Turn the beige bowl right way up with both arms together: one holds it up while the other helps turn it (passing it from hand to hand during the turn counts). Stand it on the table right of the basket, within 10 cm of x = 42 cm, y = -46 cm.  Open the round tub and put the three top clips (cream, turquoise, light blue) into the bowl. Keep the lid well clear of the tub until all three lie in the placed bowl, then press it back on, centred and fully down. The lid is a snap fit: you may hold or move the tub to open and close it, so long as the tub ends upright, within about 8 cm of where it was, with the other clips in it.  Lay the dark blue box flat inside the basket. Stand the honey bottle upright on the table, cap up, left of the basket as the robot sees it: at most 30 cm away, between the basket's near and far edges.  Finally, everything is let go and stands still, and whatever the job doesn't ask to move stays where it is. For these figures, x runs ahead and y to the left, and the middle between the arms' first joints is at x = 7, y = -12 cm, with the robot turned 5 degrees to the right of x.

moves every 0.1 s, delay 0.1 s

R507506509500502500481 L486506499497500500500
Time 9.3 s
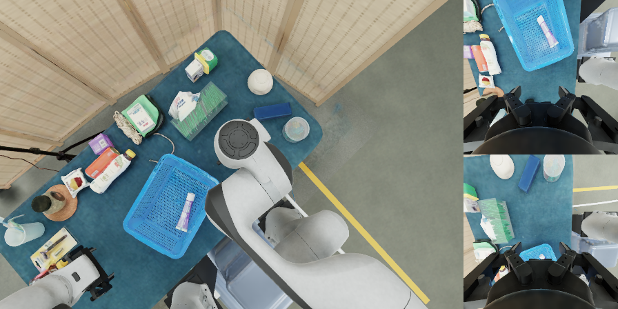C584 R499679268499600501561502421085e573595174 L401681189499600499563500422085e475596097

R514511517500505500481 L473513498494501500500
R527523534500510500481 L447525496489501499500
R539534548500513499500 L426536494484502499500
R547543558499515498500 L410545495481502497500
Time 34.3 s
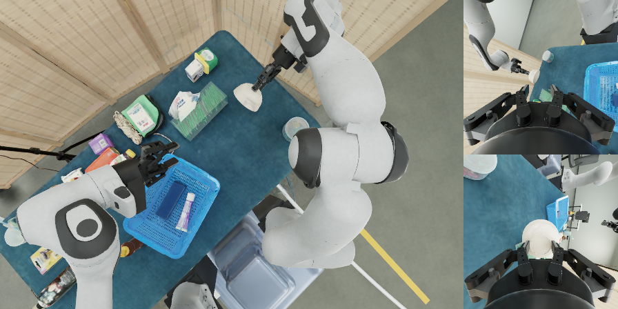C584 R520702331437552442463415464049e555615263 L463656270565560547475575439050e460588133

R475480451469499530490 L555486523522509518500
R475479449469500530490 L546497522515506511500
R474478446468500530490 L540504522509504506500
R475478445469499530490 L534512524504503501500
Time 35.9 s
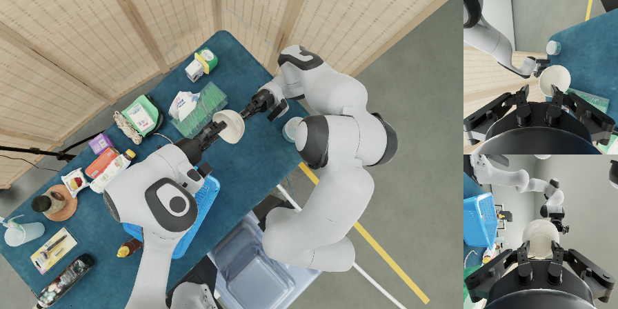C584 R504688299434456439533410528049e562627272 L491661286558560555456580459050e459589141

R500497497 L499501502
hold
hold
R500503500
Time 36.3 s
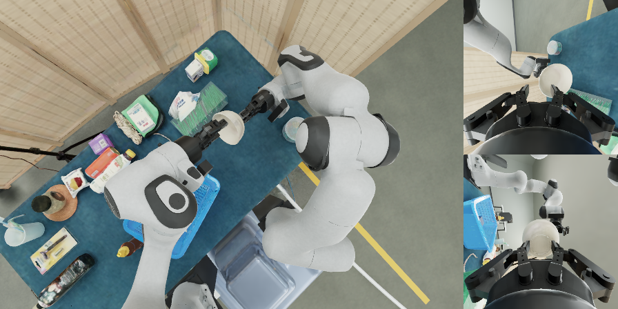C584 R504687299434457439531410530049e562626271 L491661287559559555457581460050e458589143

R500504500 L501499498
R500504500 L501499498
R500504500 L500499498
R500504501 L500499498
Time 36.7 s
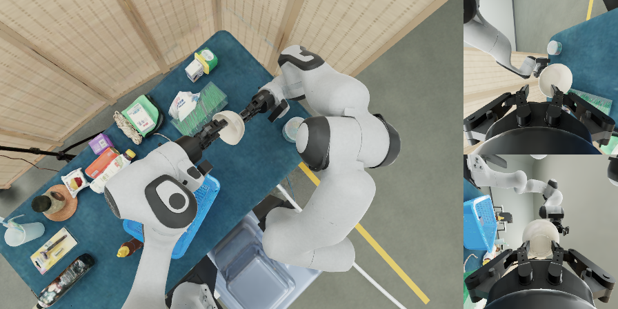C584 R504687299434457439531410530049e562626271 L491661287559559555457581460050e458589143

R500503501 L499499498
R500503500 L499499498
R501502500 L499499498
R501502500 L499499498
R501502500 L499499498
R501502500
R501502500
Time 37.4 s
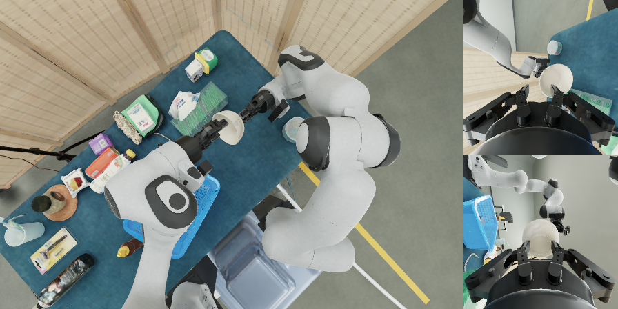C584 R503687299433457439531410530049e562626271 L491661287559559555457581460050e458589142

hold
L499501498
L499502498
L499502498
L499502498
L500502498
L500502499
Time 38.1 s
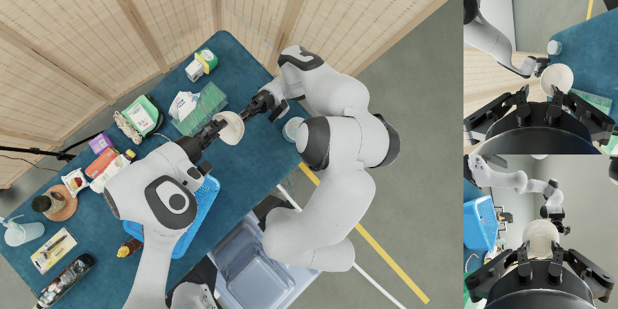C584 R504688298434457439530410530049e562626271 L491661287559559555456581460050e458589142

hold
hold
hold
hold
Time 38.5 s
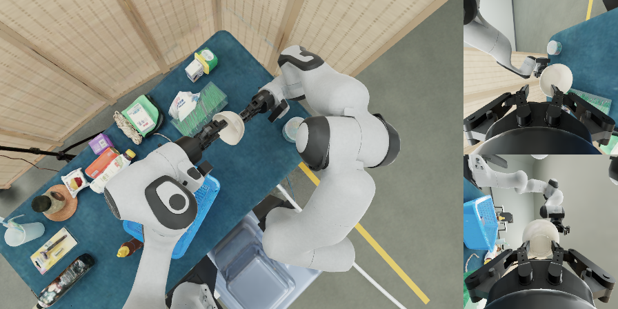C584 R504688299434457439530410530049e562626271 L491661287559559555456580460050e458589142

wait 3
L506505505
L512511511
L518516518
L522522524
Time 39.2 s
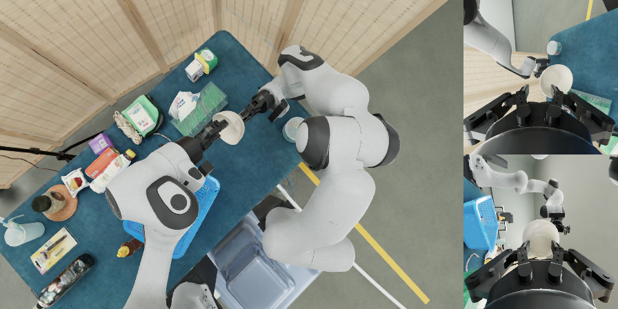C584 R504688299434458438530409530049e562626271 L492662287558560555456580459050e457589144

L523522527
L521519529
L518515528
L515512527
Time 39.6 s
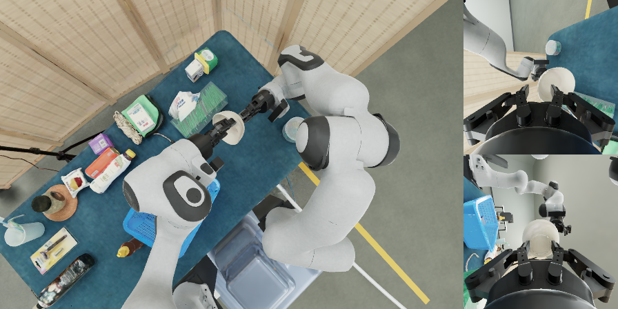C584 R504688299434458438531409529049e562626271 L498668290557561555455579459050e455591149

L511508523
L509505519
L507502515501500498460
L506501513501500498460
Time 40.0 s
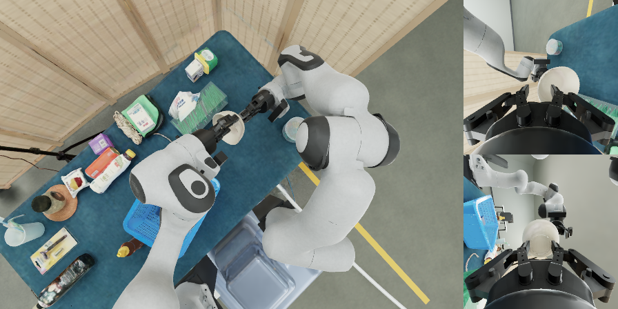C584 R504688299434458438531409529049e562626271 L499670293558561554455579459050e453592153

L505501512501500499460
L505501512501500499467
L505502511501500499482
L504502509500500499491
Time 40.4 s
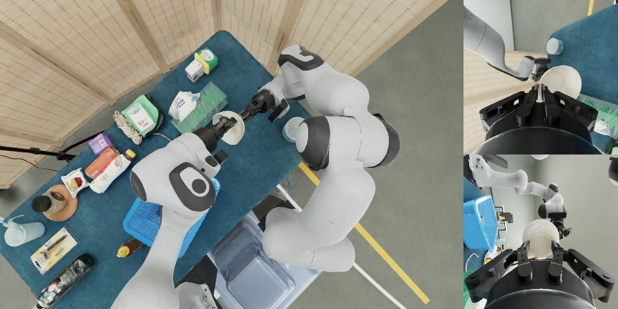C584 R504688299434458438531409529049e562626271 L500670294558560555455580459006e453592154

R498499499 L503501507500500499494
R497498498 L502499506501500499494
R497497497 L502499505501499499494
R497497497 L502499505
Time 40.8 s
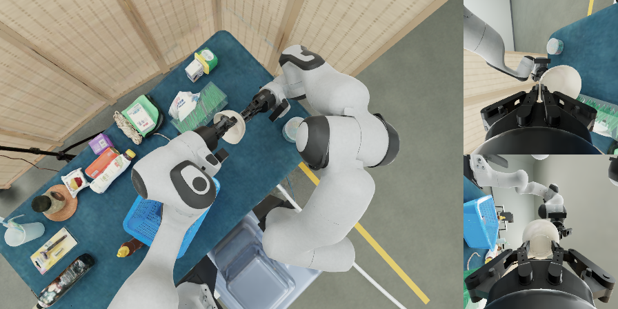C584 R504688300433458439531409529049e562627271 L500670295558560554455580459006e452593155

R497497497 L502499505
R497497497 L502499505
R497497497 L502499505
R497497497500499501526 L502499505
R497497496500499501526 L502499505
R497497496500499501526 L502499505
R496498497500500500517 L501499504
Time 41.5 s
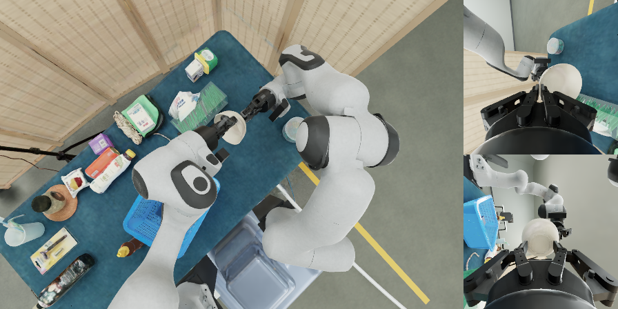C584 R504688299434457438531410529071e562627271 L500670295558560555456580459005e452593156

R497499498 L501498502
R498500498 L500498500
L500498499
L500498498
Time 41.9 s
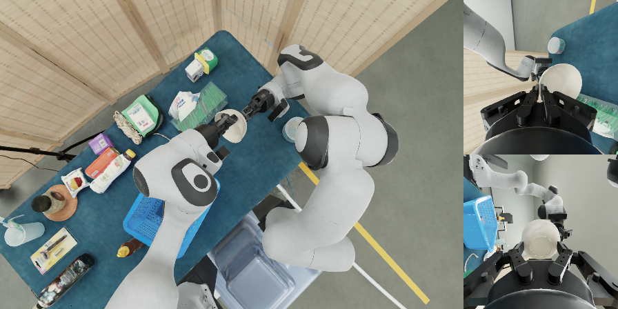C584 R504688299434457438531410530075e562627271 L501670296558560555456580459005e451594157

L500499498
L499499498
L499499498
L499499498
R509505509 L494497493
R518510518 L489495488
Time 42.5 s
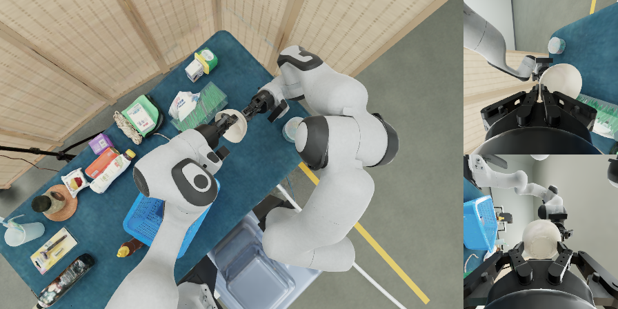C584 R504688299434457438531410530075e562627271 L501670296559559555457580459005e451593157

R533516525505501499510 L492507488495501506495
R544522530510501499510 L495520488489501512495
R556525529521501500510 L501537491482501518495
R543520522517500501500 L504538494484500516495
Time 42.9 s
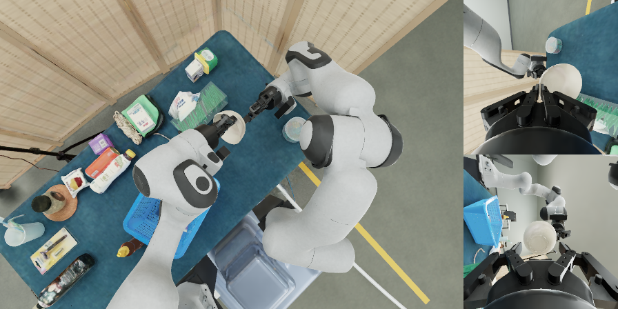C584 R514692304431465436530406519085e566628271 L500673295553568551450574454005e452594157

R546518518523500500500 L510548499482501517495
R530513512516499501500 L508542501485501514495
R537515511523500500500 L510551506481500517495
R545517512529501499500 L512560509477500522495
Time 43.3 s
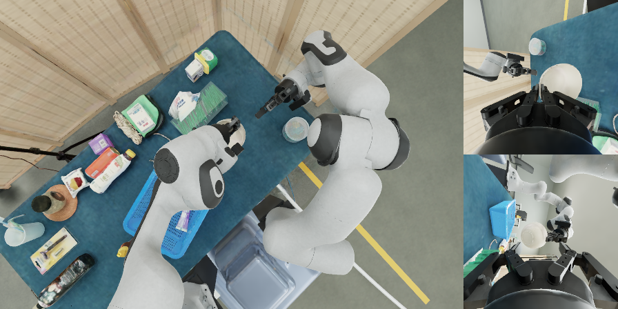C584 R526695307430479432530405498085e571629271 L504685293541583539439556444005e453597163

R556518513536503498500 L514569512474500526495
R564514514540504497500 L516573516473500528495
R566511514541505497500 L516576519473499529495
R566510513541505497500 L514577521473499531495
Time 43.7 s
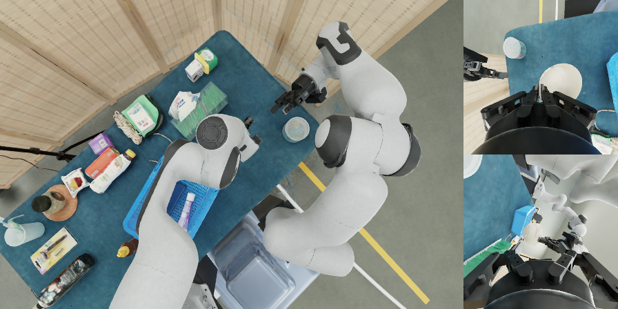C584 R544702310427508432528413460085e574625267 L510704292517598513427521434005e460608178

R563510512540504497500 L508573523475498530495
R561512509540504497500 L504566524479498528495
R539509503527503498500 L497547523487497521495
R538510502527503498500 L491543522494497514495
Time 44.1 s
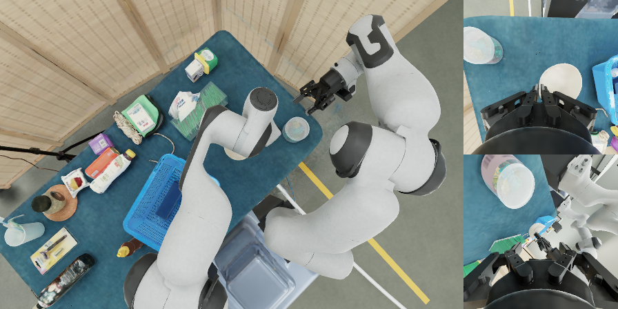C584 R564705314424537446522437426085e578617259 L517724293493599488425487435005e471629194

R541512503530503498500 L486540518498497509495
R549516504535503498500 L481538513500497507495
R554515503537504498500 L480536509501497507495
R538509499526503499500 L482524508501498507495
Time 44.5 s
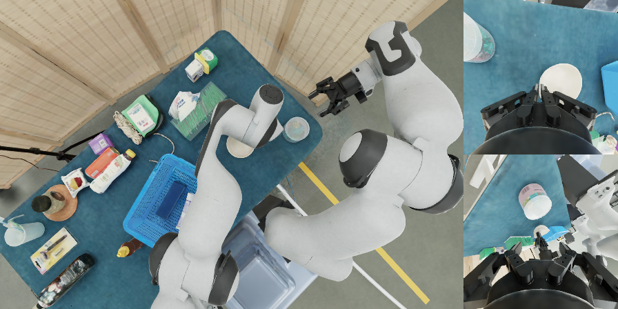C584 R579710317424555464519466408085e580611253 L518737296491598485426483435005e476643199

R518503497514503500500 L485513508502498507495
R500500499505502500500 L486503509502498506495
R492501503 L486500509503499506495
R490501505 L485500507502499507495
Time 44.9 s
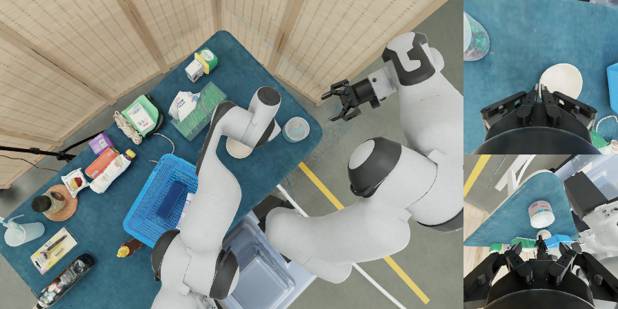C584 R586710315425559472517477404085e581608248 L518740296491598485426483434005e476646200

R492501505 L485501506502499507495
R494500504 L488502505501498505495
R497499503 L492501502500499504495
R499498502 L495501501
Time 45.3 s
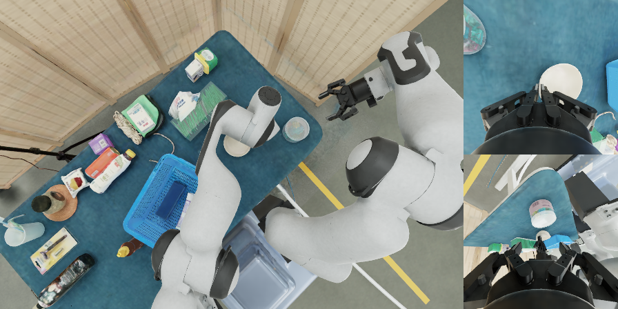C584 R583711316425559472518478404085e580608249 L514740298486598486428481433005e476646200

R501498501
hold
hold
hold
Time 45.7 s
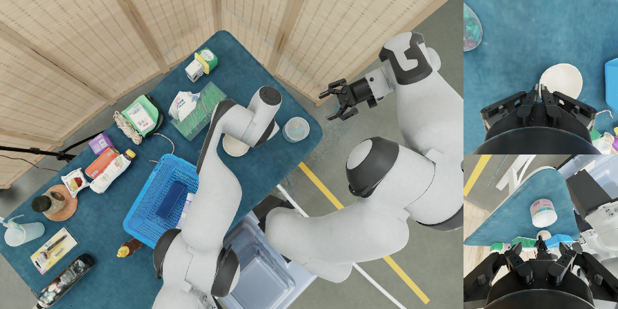C584 R584711316424559473517478404085e580608249 L514740298485598486428479433005e476647201

R498499500
hold
hold
hold
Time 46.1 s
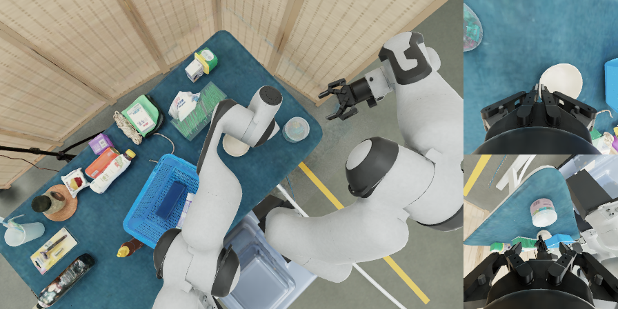C584 R583711316424559473517478404085e580608248 L514740298485598486428479433005e476647201

hold
R512508500511501500500 L500503499
R524515500523502500500 L500507499
R529524494523502500500 L500510499
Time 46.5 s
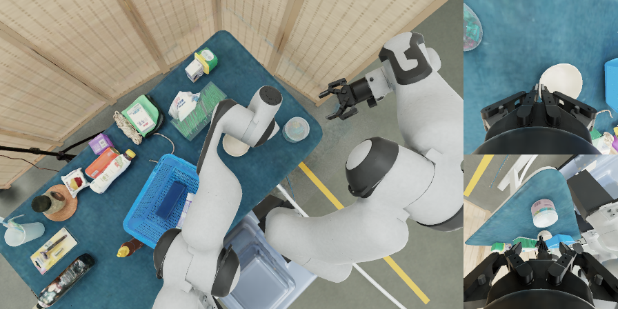C584 R585712318424562478515485402085e580608248 L514741298485598486428479433005e476647201

R528529487517502500500 L500513499
R517538480510500501500 L500511500
R505546478506499501500 L500511500
R494553477504498501500 L500511500
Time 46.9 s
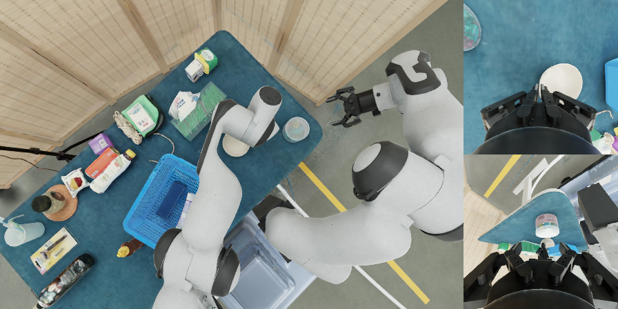C584 R593721312424564489512497401085e582607246 L514741298485598486428479434005e476648201

R489558477503498501500 L500511500
R484555482503498501500 L500511500501500499535
R480549488503497501500 L500511500501500499535
R478540495502497501500 L500511500501500499535
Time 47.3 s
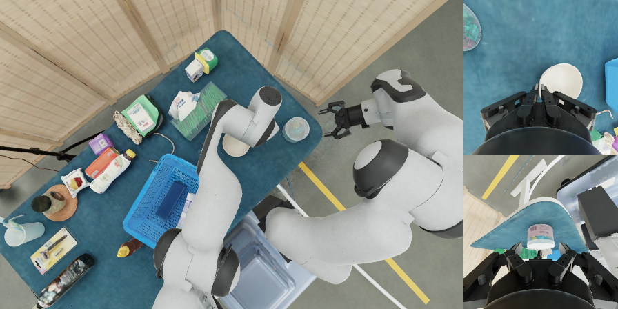C584 R589735305424565490511497401085e583608247 L514741298485598486428479434012e476648201

R477533500502497501500 L500509500501500499522
R483523504503497501500 L502491501501500500510
R490515505503497501500 L504473503
R497510506504497501500 L507458505
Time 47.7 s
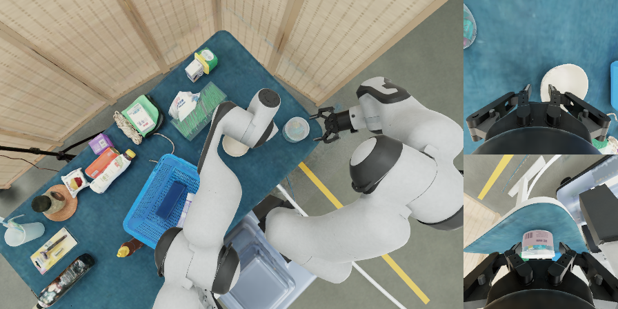C584 R583743303424564489512496401085e583610249 L514744298485598486428480433040e477649201

R500507506504497501500 L510449505
R500507506504498501500 L517456502499493496540
R500507506503498501500 L524468501500486492540
R500507505502498501500 L537484498500474486540
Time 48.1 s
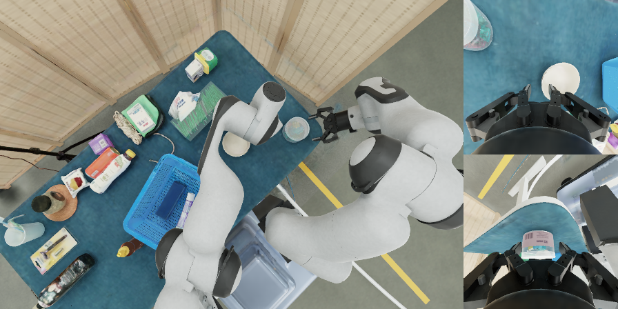C584 R583743303425565489513498401085e583610250 L517733301486598489431482429054e477648200

R500506504 L548495495499466480531
R501504504 L556499496500460477519
R503502504 L558501496500458475506
R503500503 L557501494499457474500
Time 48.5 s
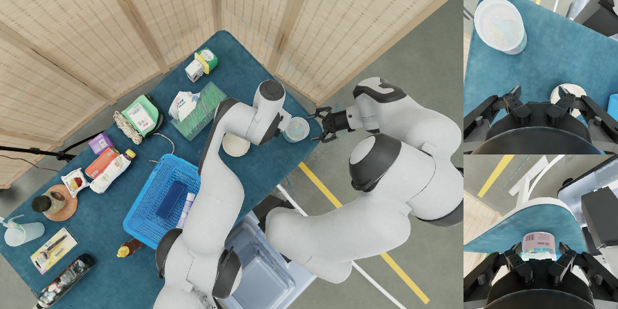C584 R582745304424564489514499401085e583611250 L532734302509599492461496408085e477647200

R502499501 L555498491499457475500
R500498499 L546496489498461477500
R499498498 L537494487498465480500
R498498498 L526500487498476486500
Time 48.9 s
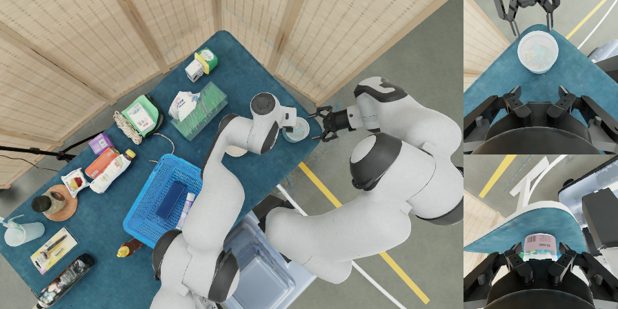C584 R583745305424564489514500401085e584612251 L549738303533594503501503400085e476644200

R499498498 L519506488497486491500
R499498498 L512513490497493494500
R499498498 L510517494498496495500
R499498498 L509511497498497495500
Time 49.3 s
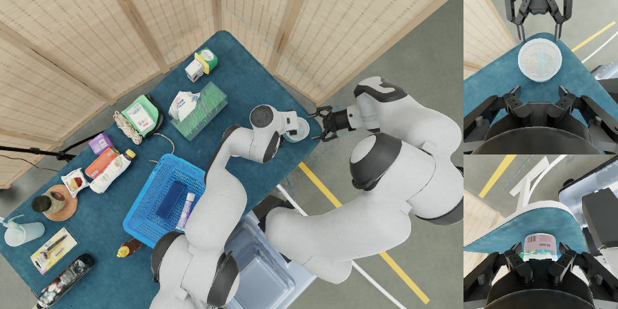C584 R583745305424564489514500401085e584612251 L552743301537593506512502401085e476643199

R499498498 L509505498498498495500
R500498498 L509498499498498496500
R500498498 L509492500499498496500
L509490501499498496500
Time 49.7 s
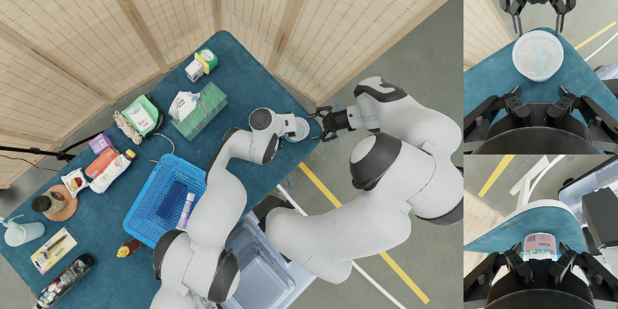C584 R583745305424564489514500401085e584612251 L552747300537593506512501401085e476645200

L509490501499498496500
L507491501499499497500
L504493500
L501496499
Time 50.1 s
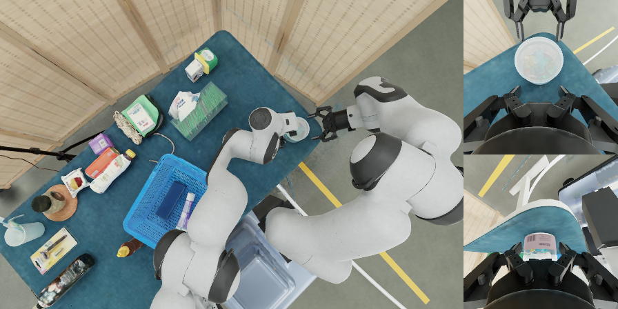C584 R583745305424564489514500401085e584612251 L554745300539592506514500401085e477645200

L499498498
L498500498
L498500498
L498500498
L498500498
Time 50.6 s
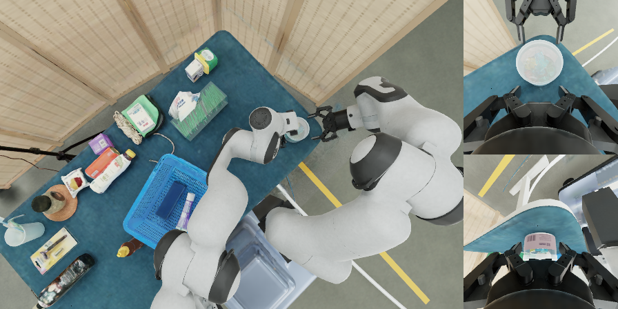C584 R583745305424564489514500401085e584612251 L554744300540591506515500401085e477645200

L498500499
hold
R500501498
hold
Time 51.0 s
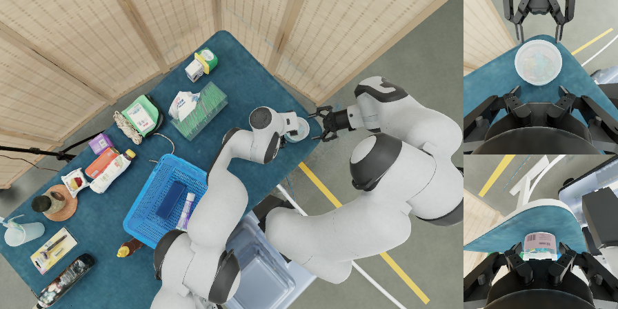C584 R583744304424564489514500401085e584611250 L554744300540592505514500401085e477644200

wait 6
R494500503500494500500 L505501499500495500500
R488500506500489500500 L511502499500490500500
R485500507501489500500 L514503500501489500500
R484500509501491500500 L516504500501489500500
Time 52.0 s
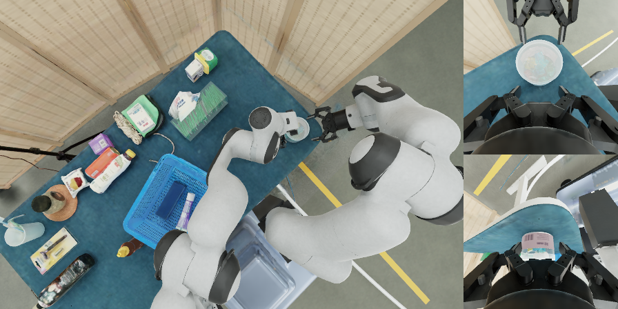C584 R581744304425565483520499402085e583611251 L555744300540591506519499402085e478644199

R486501507501494501500 L516503500501492500500
R489501504501497501500 L514503502501494501500
R494501503 L509503503502496501500
R497501502 L506502505502496500500
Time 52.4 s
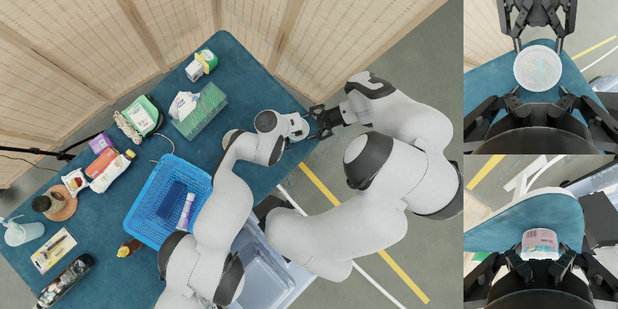C584 R577744305426565480525499403085e581611252 L558745299540592507522498403085e480645199

R498502502 L505502506502497500500
R498502502 L504502505502497500500
R498502502 L505502505502497500500
R499502502 L505502505502497500500
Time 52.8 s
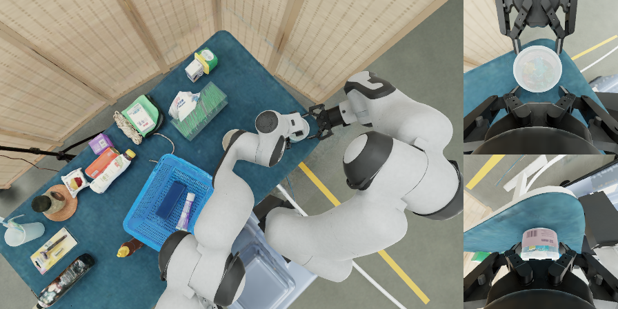C584 R577744305426565480525499403085e581611252 L558744300540591508523499403085e480645199

R500502501 L505502504
R501502501 L504503503
R501502501 L503503502
R501502501 L501503502
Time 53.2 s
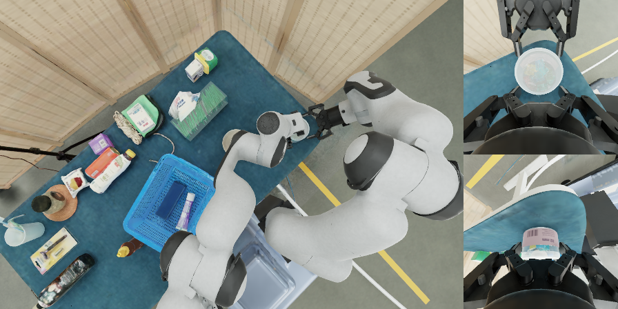C584 R576744305426564480525499403085e581611252 L560744300539591510525500403085e481645198

R500502501 L500502502
R500502501 L500502502
R500502501 L500501502
R500502501
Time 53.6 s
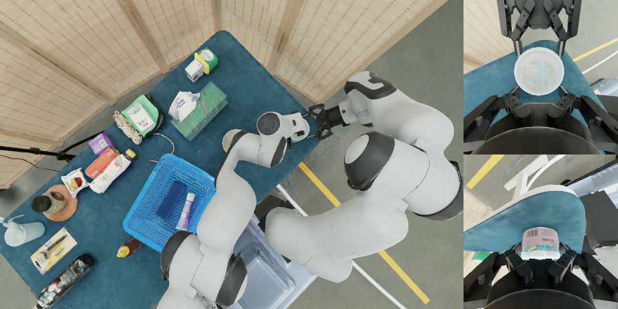C584 R576744305426564480525499403085e581611252 L560745300539591510525500403085e481645198

R500503501
R500502501
R500502501
hold
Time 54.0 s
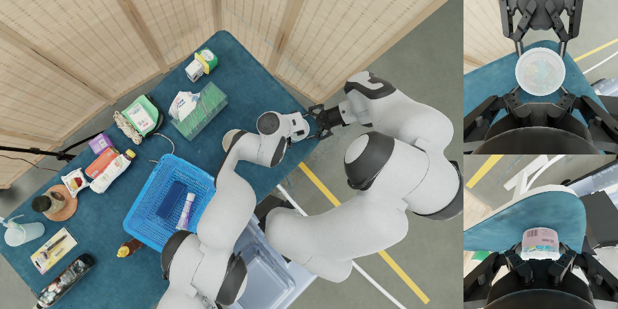C584 R576744305426564480525499403085e581612252 L560745301539591511526500403085e481646199

R501501502
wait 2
R499500501 L500500499
R497500500 L501500500
R494500500 L502500500
R492500499 L503500500
R489500497 L503500501
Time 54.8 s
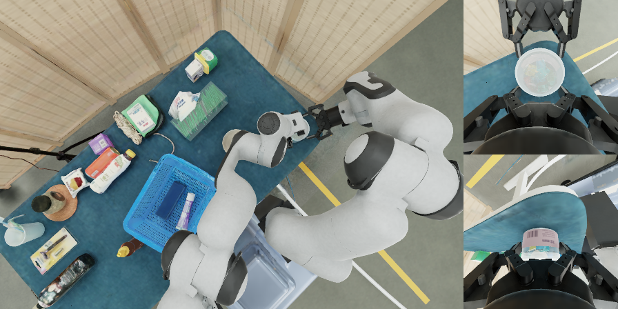C584 R576745305426564480526500403085e581612252 L560745301540591511525500403085e481646199

R487500496 L504500501
R483500495 L506500501
R480499494 L507500501
R477498493 L509500501
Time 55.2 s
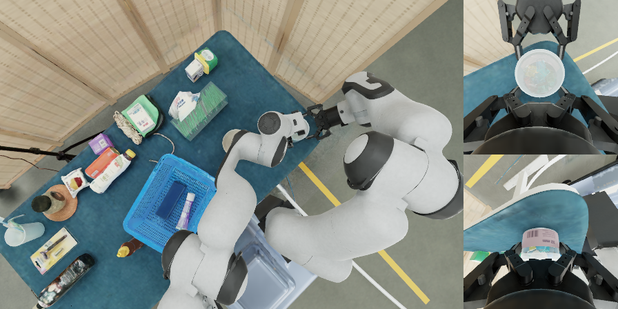C584 R575745305426564480526500403085e581612252 L560745301539591511525501403085e481646199

R474498492 L511500502
R473497491 L512500502
R471497491 L513500502
R472497491 L513500501
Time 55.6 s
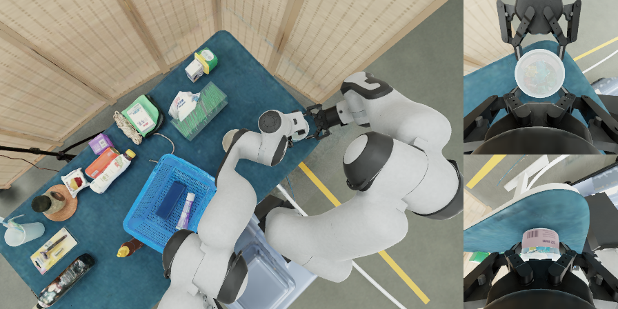C584 R575745305427566480526500403085e581611252 L560745301539592510524500403085e482647199

R472497490 L513500501
R472497490499501503487 L513500501
R472497490499501503487 L513499501
R473497490499501503487 L513499501
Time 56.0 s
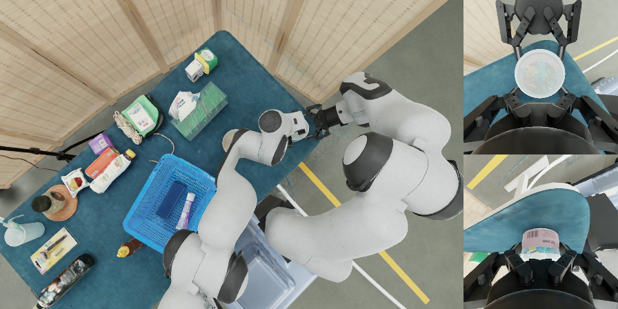C584 R575745305428566481526500404083e580611252 L560745301538592510524500403085e482647199

R472498490498501503491 L514499501
R472498490498501503491 L514499501
R472498490498501503491 L514499501
R472498490498501503490 L514499501
R472498490498501503490 L514499501
R472498490498501503490 L514499501
R472498490498501503490 L514499501
R472498490498501503490 L514499501
R472498490498501503490 L514499501
R472498490498501503490 L514499501
R472498490498501503490 L514499501
R472498490498501503490 L514499501
R472498490498501503490 L514499501
R472498490498501503490 L514499501
R472498490498501503490 L514499501
R472492490498501503490 L514494501
R472487489498501503490 L513489500
R468486486498501503490 L509488496
R464485481498501503490 L505487492
R459485476498501503490 L500487487
